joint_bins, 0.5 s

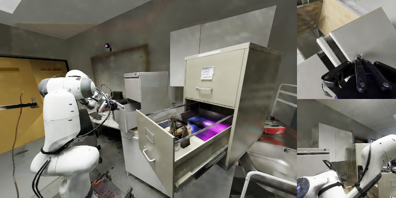R joints 33 9 15 -110 -61 111 48, 553 324 297, 65 -46 -61, -17 69 -71, 0. Camera -86 -495 639, 81 54 -24, 54 -84 -5

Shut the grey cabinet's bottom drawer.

119 143 117 136 87 148 102 0
